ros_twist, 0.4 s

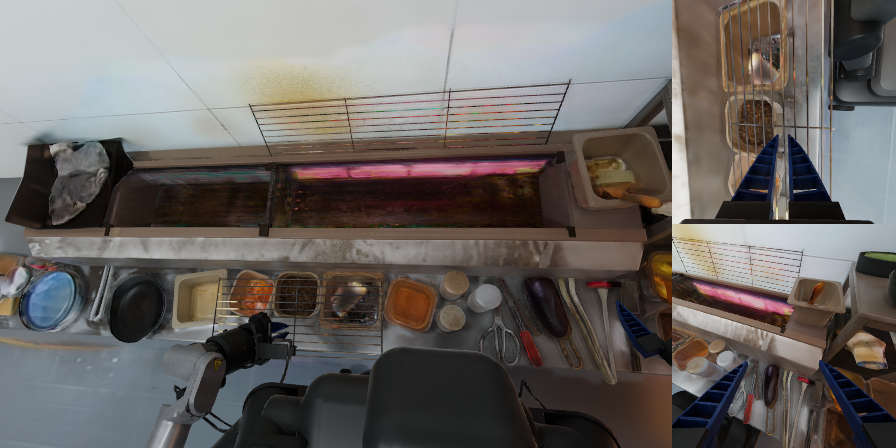R 243 -421 296, 77 30 -56, 36 -93 -1, 102. L 155 327 93, 28 -34 -90, -96 -3 -29, 13. Camera 146 3 1054, 29 20 -94, 6 -98 -19

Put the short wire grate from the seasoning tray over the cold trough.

right_twist: {linear: {x: 0.000, y: 0.000, z: 0.000}, angular: {x: 0.00, y: 0.00, z: 0.00}}
right_gripper: {position: 0.102}
left_twist: {linear: {x: 0.010, y: -0.008, z: -0.023}, angular: {x: 0.00, y: 0.00, z: 0.00}}
left_gripper: {position: 0.012}
